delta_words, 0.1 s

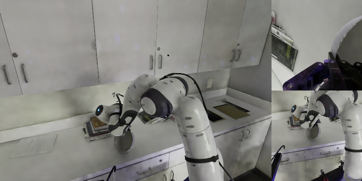R -51 678 970, 47 73 50, -49 69 -54, 3. Camera 837, 0 36 93, 100 0 0

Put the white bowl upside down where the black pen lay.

R right 32 up 28 away 9 tipaway 11 ccw 2 tipright 9 close 3
